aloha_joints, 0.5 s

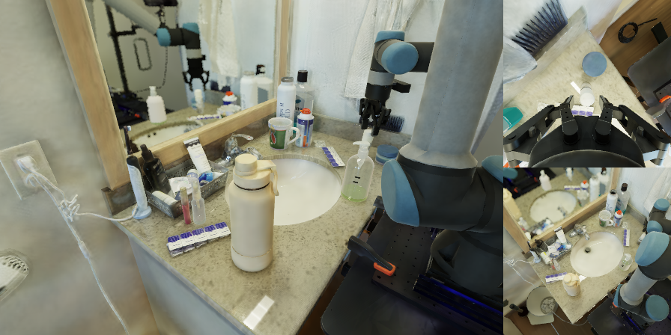R joints -242 -80 118 -127 -90 68, 344 -361 129, -1 0 -100, -77 64 1, 54. Camera 121 582 499, 53 -67 -51, -79 -62 0
[-4.222, -1.402, 2.059, -2.222, -1.574, 1.189, 0.63]

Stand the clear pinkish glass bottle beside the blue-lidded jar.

[-4.098, -1.583, 1.938, -1.923, -1.573, 1.313, 0.63]
